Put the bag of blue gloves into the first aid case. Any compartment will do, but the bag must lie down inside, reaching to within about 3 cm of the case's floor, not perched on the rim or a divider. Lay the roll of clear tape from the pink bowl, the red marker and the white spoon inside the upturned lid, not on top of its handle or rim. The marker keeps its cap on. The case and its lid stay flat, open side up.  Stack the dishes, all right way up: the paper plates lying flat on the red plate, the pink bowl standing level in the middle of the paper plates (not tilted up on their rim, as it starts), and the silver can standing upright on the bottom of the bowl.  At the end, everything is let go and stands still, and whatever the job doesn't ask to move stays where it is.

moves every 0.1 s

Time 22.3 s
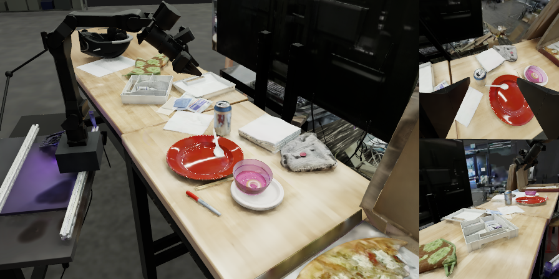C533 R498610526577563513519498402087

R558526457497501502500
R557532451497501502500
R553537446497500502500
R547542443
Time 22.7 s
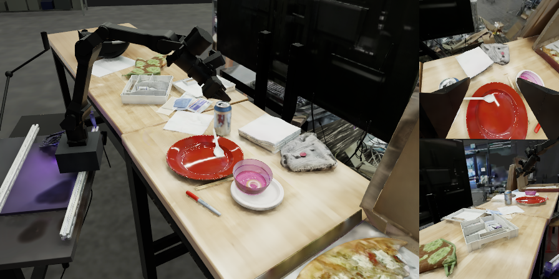C533 R520625506574566510518495402087

R540546441498501501500
R533546443
R525544447498500501500
R518540453
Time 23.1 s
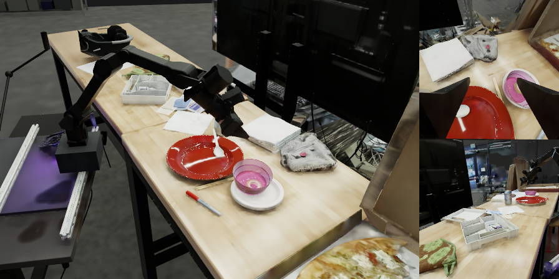C533 R532644484573567508517494402087

R512535461498500500500
R508526472
R505516483
R502505494
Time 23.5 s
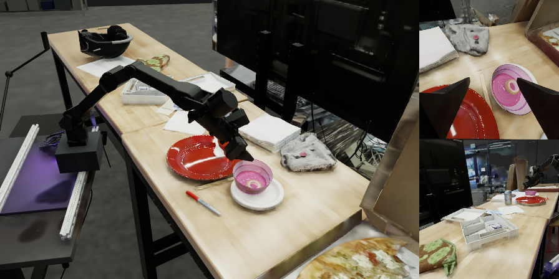C533 R534654473573568507517493402087

hold
hold
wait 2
R501501501500500500483
R502503500499500500483
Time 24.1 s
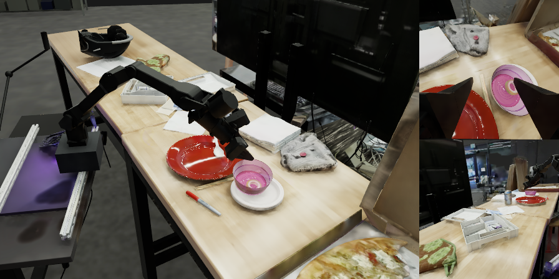C533 R535654473574567508517492402069

R502506500499500501479
R502507500500500501490
R502506500500500500476
R501507499499501500492
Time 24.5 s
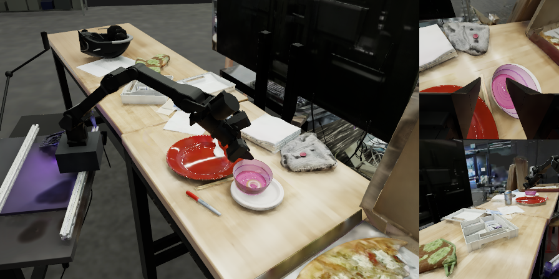C533 R535656473573568507517492402038

R501508500499501501476
R501507500499500501491
R503509499500500500492
R503512499500500500508
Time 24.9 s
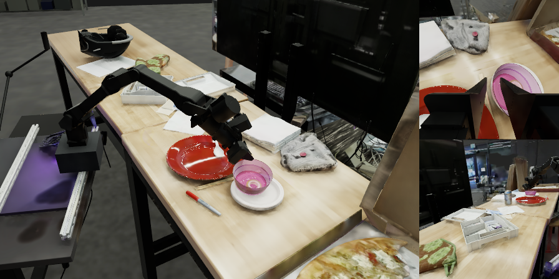C533 R536658474573568506517490402023

R502511499
R502509499
R502509499
R502508499
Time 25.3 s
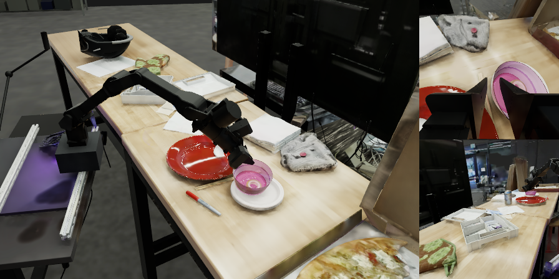C533 R537662473573568506517490402022

R501506500
R501505500
R501503500500500500478
R500502499500500500478
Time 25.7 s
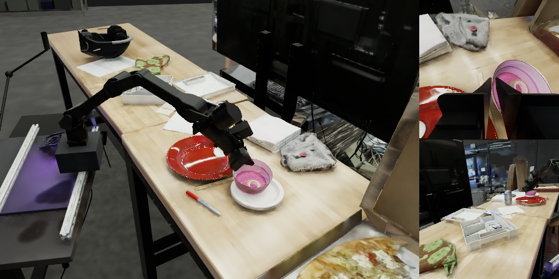C533 R537663473573568506517490402005

R500502499500500500493
R499502500
hold
hold
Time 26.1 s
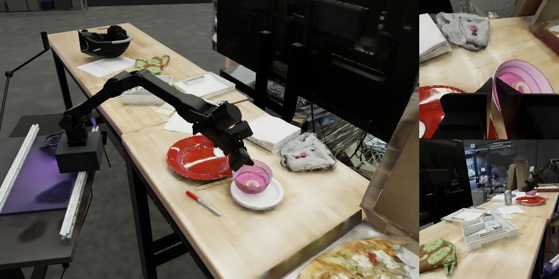C533 R537663473573568506517490402004

R500494500
R500488500
R500490500
R500490500
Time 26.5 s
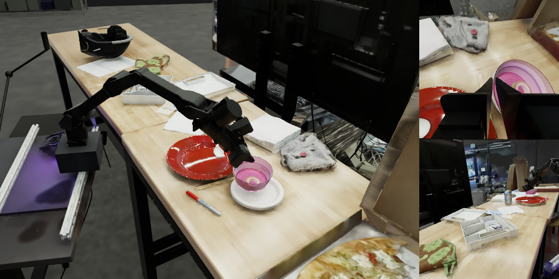C533 R537660473573568506517490402004

R500488500
R500490500
R500495500
hold
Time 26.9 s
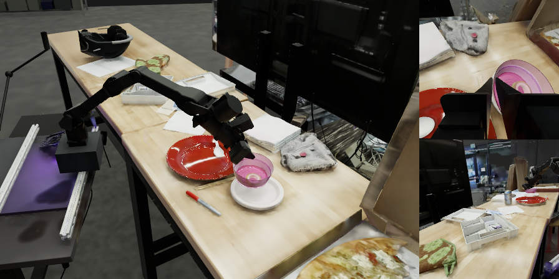C533 R537657473573568506517490402004

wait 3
R499499506
R499491521500499501496
R496482541500498501496
R492474561499496501496
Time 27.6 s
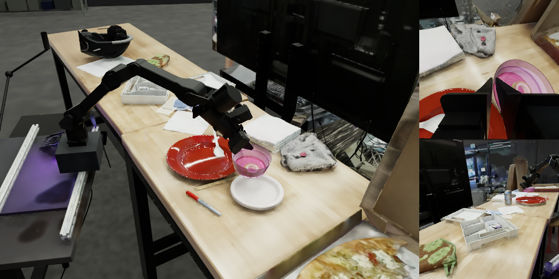C533 R536652484572569508520490402004

R484470575498495501496
R474468584498494501496
R463469587498493501496
R453472585498493501496
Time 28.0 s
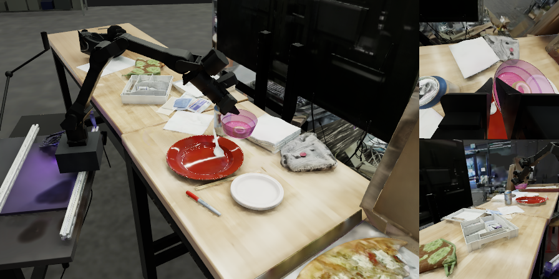C533 R525639518570570512529487405004

R444477579498493500496
R439482569498494500496
R439488557498494500496
R444492544498495499496
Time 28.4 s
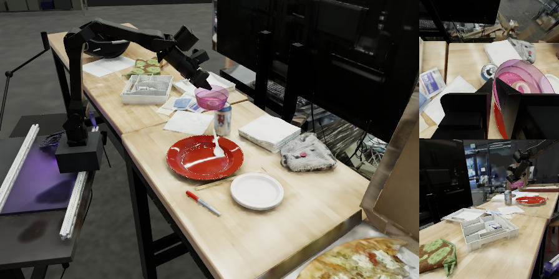C533 R502632545569570516538484409004

R451498532498496499496
R463500522499497499496
R478500512
R491500504
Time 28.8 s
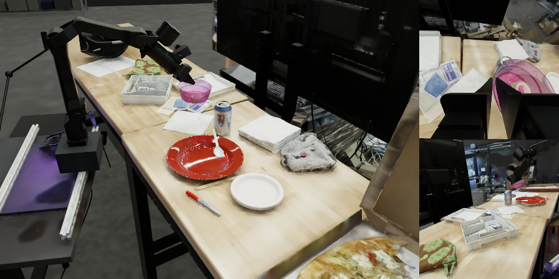C533 R489631553570570518541483410004

R498500500
hold
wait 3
R500505503
R500517512500498499496
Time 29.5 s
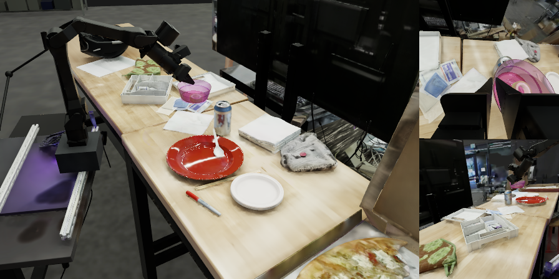C533 R489632554570569518541482410004

R499533525499496499496
R495546535499495499496
R489552538499496499496
R483552535499496499496
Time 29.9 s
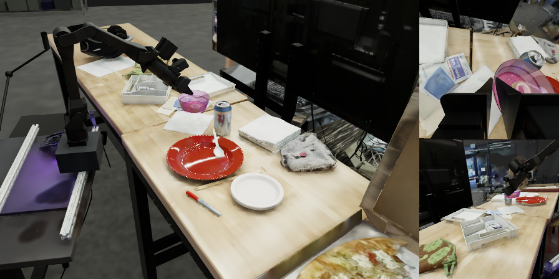C533 R485650567570568521546480413004

R480546530499496498496
R481537523500496498496
R486523514
R494509505
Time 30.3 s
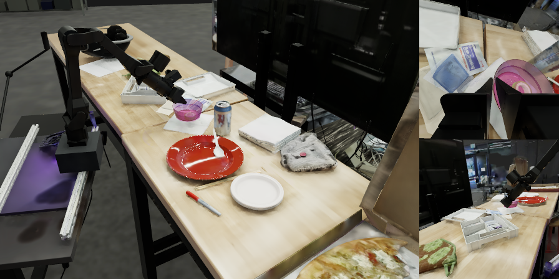C533 R479662575570567524549479415004

hold
hold
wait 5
R500504500
R499509500500500501496
